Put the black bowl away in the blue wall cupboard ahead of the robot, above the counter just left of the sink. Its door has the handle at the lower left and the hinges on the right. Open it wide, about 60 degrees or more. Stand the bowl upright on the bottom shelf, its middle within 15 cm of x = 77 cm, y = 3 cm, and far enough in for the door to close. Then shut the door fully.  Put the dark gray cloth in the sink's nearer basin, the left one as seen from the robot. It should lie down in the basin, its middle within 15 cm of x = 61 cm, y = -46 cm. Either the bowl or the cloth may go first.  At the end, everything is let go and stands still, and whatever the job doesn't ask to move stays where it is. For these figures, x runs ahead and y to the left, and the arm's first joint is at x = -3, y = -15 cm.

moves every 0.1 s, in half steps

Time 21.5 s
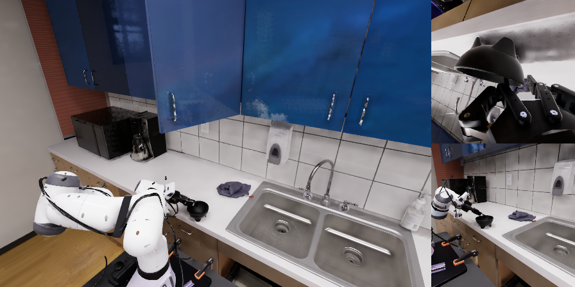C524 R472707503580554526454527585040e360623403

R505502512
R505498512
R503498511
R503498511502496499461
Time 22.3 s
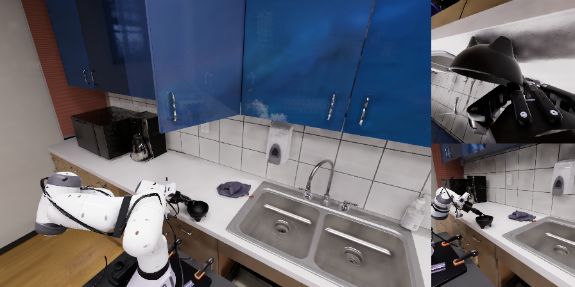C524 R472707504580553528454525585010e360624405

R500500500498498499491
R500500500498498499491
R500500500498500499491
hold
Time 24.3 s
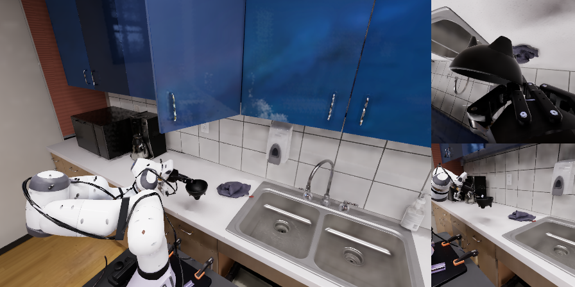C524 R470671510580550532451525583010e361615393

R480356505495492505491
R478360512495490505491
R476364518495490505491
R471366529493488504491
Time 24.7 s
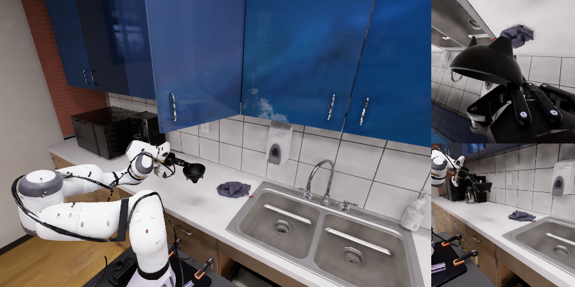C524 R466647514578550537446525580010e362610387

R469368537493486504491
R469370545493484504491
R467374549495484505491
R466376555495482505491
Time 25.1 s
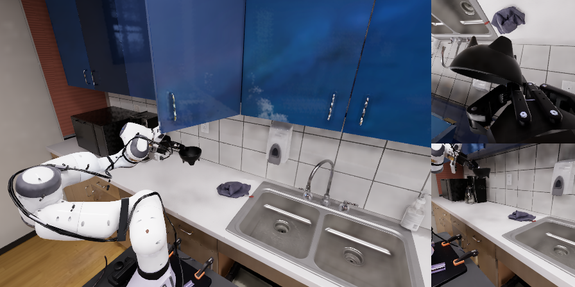C524 R460625522575549545439525575010e364604386

R466378561492482506491
R469378566492482506491e544404527
R474376570492482506491
R480374571492482506491
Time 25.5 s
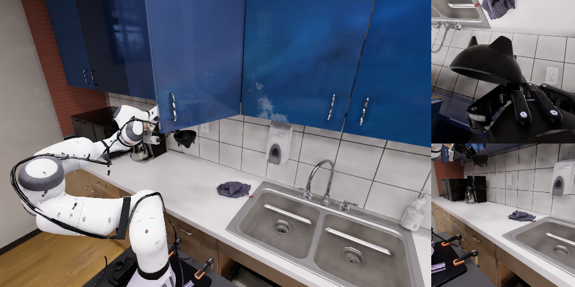C524 R452605531570549553431526567010e368596388

R482372570492484506491
R487368569494486507491
R487364567494486507491
R493360562494486507491
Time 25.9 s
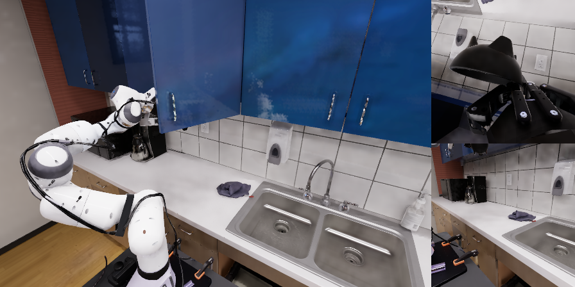C524 R446584541565549558425526561010e373586394

R498356560494488507491
R503354555494490507491
R508350552494492507491
R514348546494494507491e595414560
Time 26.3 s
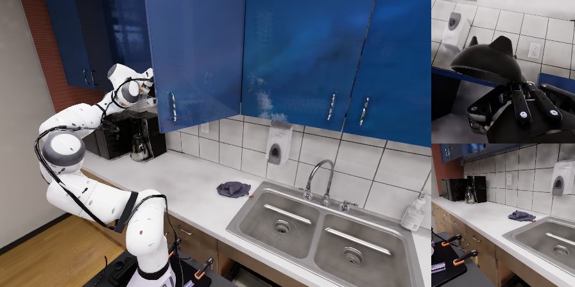C524 R443562548561550562421527556009e380578401

R520344541495496505491e600418564
R526356534496496507491
R529370531496498507491
R529414523496500507491
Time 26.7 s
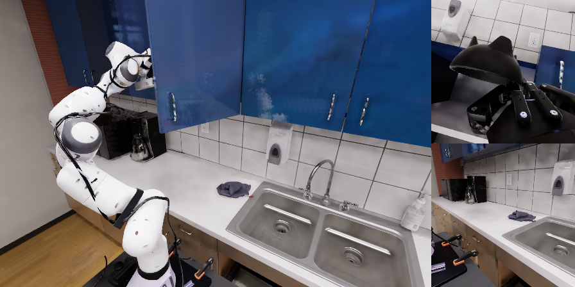C524 R443542552559551563420527553009e389570408

R527450516498500506491
R524476509
R522492504
R522498502
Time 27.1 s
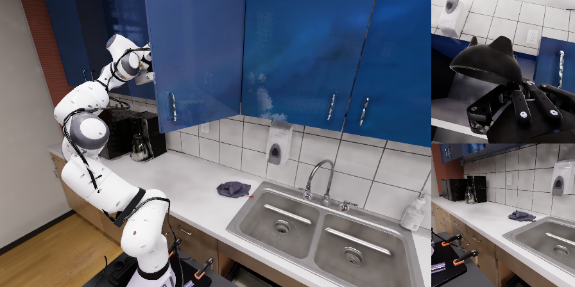C524 R443538554557551564419526552009e393568411

R525498501497504503491
R525498501
R518496501
R508498500
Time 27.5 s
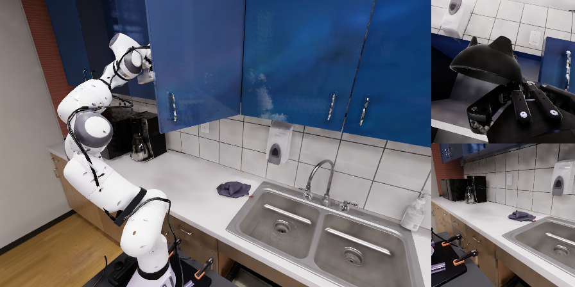C524 R446537554558553562419526553009e396567411

hold
R494502500
R494504500
R496504499
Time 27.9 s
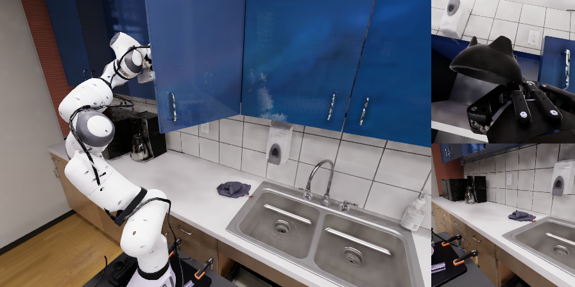C524 R446537554557553563419525553009e397566412

hold
R501500496
R501500496
R501500496
R501500496
R503500497
R503500497
R503500497
R505500497
R505500497
R505500497
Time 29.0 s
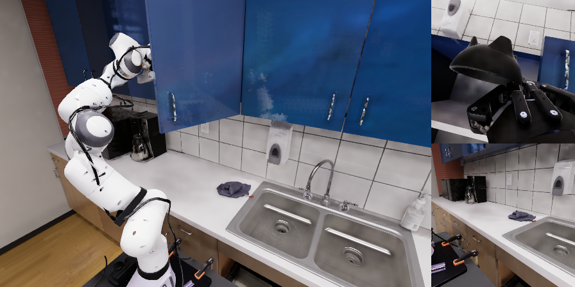C524 R446537554558553562419525553009e396566412

hold
hold
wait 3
R521502514500496500491
R544504527500494500491
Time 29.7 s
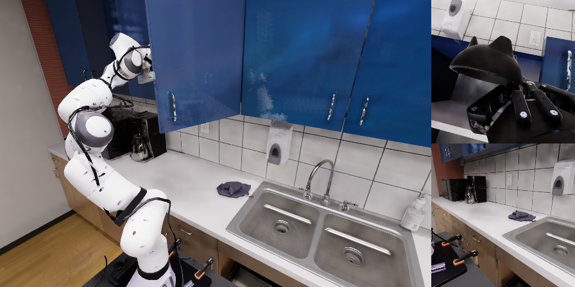C524 R447538554558553562420526554009e396566412

R563504541500490500491
R574504554500486500491
R573504564500482500491
R570504570501482502491
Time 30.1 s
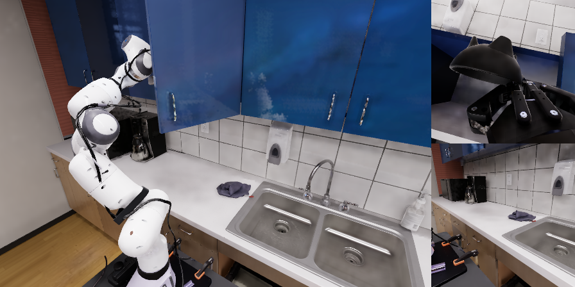C524 R459539558558553562420527553009e401565416

R563500572501482502491
R558496573501482502491
R554490575503482503491
R549486576503482503491
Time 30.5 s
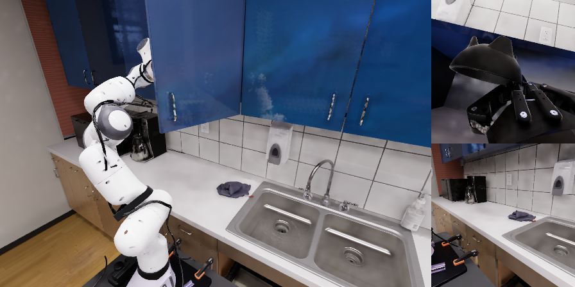C524 R471542567556553563418527550009e408564423

R544482579504484501491
R535480576504486501491
R520476562506488502491
R510478555506488502491
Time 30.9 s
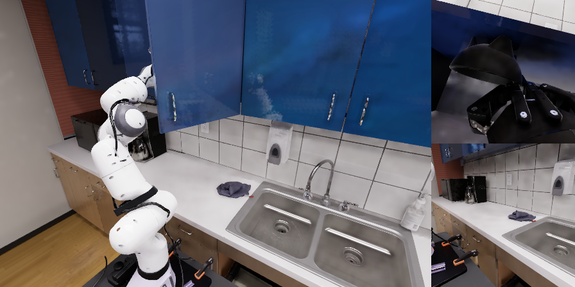C524 R480544576555554564417528548009e416565431

R501482548506488502491
R498484545506490502491
R497484541506492502491
R494484536504492499491
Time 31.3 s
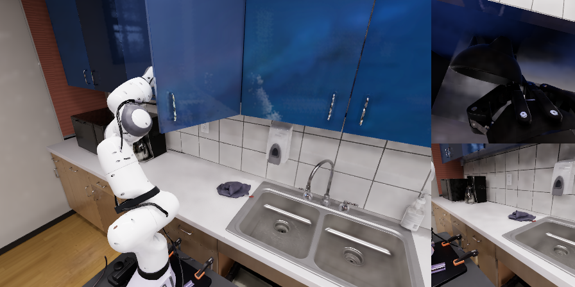C524 R482545580553554565416526547009e419566435

R492486529504492499491
R487490525504492499491
R485492523504492499491
R485496523504492501491
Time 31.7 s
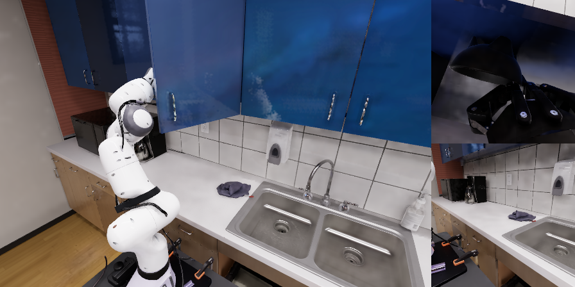C524 R483546581554554565416527547009e420567437

R487498523506492502491
R487498523506492502491
R488498521506492502491
R486498521504492501491
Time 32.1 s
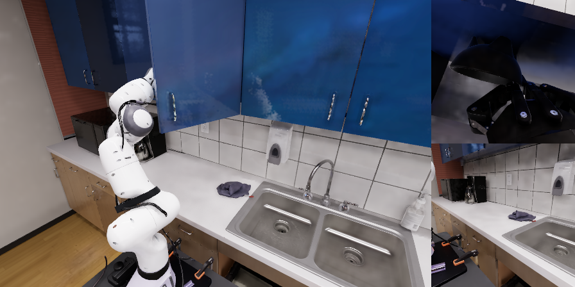C524 R483546582554553565416527547009e420567437

R486498519504492501491
R486498519503492503520
R486498519503494503520
R487498515503494503520
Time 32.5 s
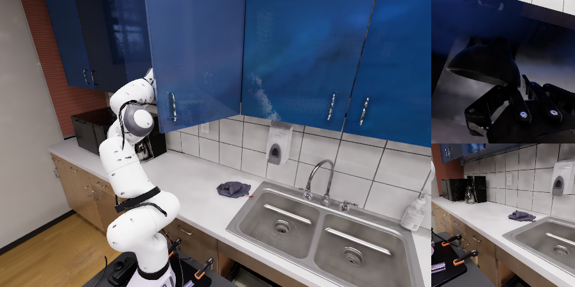C524 R483547583552554566415526546023e420567438

R491492510504496501511
R493490504
R496488501
R496490499
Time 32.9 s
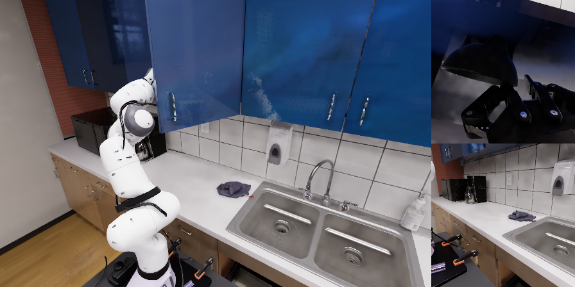C524 R481546585551553568414525545030e420567438

R499494498
hold
hold
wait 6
R492484477
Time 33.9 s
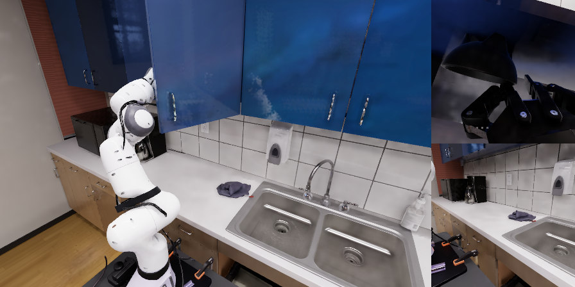C524 R481545584551553568414525545030e420567437

R481468457
R466458436
R453462422
R453472418495500503500
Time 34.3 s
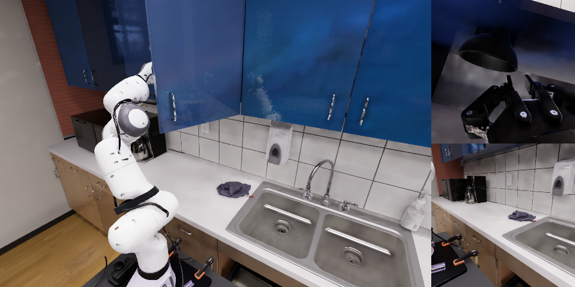C524 R477537577552550569415527545030e417565432

R449486417495500505500
R446496418494502507500
R446504420494502507500
R444512420494504507500
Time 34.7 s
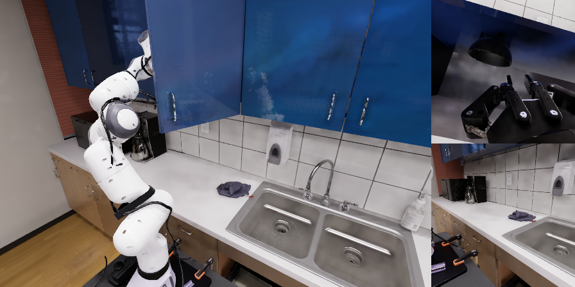C524 R468531566550550570414526543030e412561421

R444520418495506505500
R444524418495508505500
R448526413495510503500
R451528407495510503500
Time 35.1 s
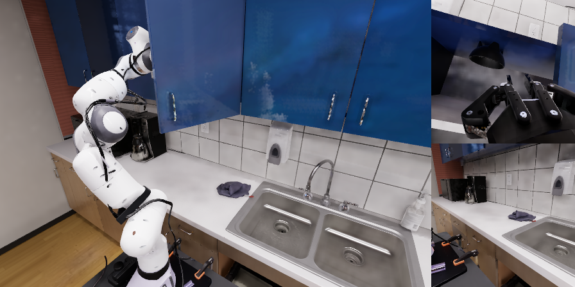C524 R458530556549552570413526542030e406561410

R456530405496510505500
R459532403496510507471
R459534401495510509471
R462534400495510509473
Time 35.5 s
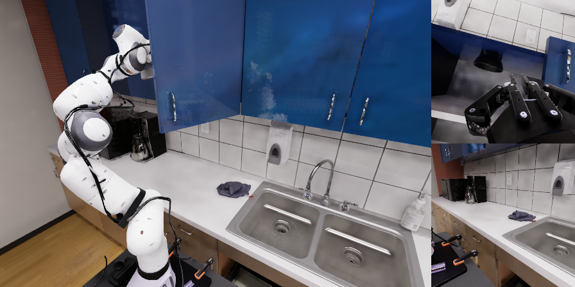C524 R450530543550553569413525543013e398563400

R462534400497510510483
R462534398497510510492
R464536398497510510500
R465536397495510509500e465532419
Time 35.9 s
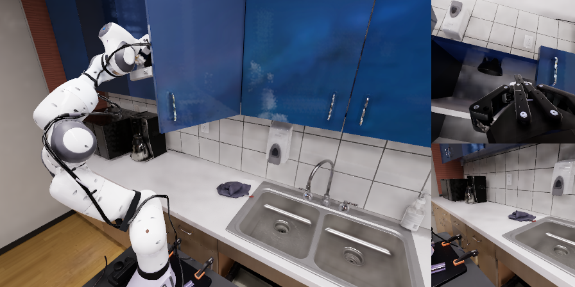C524 R442531530550554568414524544000e392567390

R467538397497510510500e469532418
R469538398497508512500
R471538396497508512500
R473536397495508511500
